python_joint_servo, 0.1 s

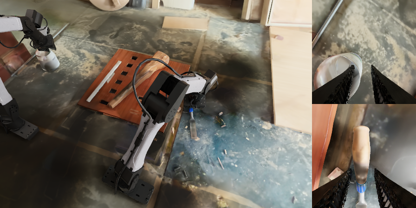R joints -16 129 95 -44 -12 -40, 465 -395 18, 26 13 -96, 43 -90 -1, 52. L joints 20 110 84 -38 -3 -18, 433 463 111, 39 20 -90, 60 -80 9, 40. Camera -117 -481 776, 54 27 -80, 43 -90 -1
right.servo_j([-0.277, 2.246, 1.658, -0.764, -0.206, -0.698])
right.gripper.move(0.052)
left.servo_j([0.344, 1.911, 1.469, -0.668, -0.058, -0.320])
left.gripper.move(0.040)

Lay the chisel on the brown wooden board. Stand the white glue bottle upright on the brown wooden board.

right.servo_j([-0.273, 2.243, 1.658, -0.764, -0.204, -0.691])
left.servo_j([0.346, 1.933, 1.436, -0.662, -0.061, -0.318])
